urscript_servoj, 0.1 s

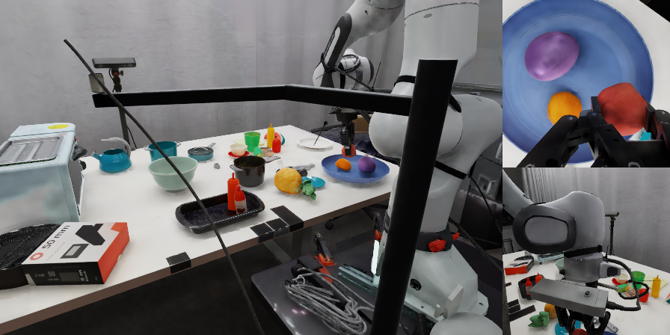R joints -12 12 -15 -128 -8 133 -55, 441 -256 110, -18 -10 -98, -57 82 2, 43. Camera -338 570 485, 82 -44 -38, -48 -88 0
servoj([-0.2104, 0.2107, -0.2577, -2.2335, -0.1364, 2.3160, -0.9575])
rq_move(129)

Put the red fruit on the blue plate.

servoj([-0.2305, 0.2620, -0.2725, -2.2684, -0.1643, 2.4259, -0.9811])
rq_move(246)
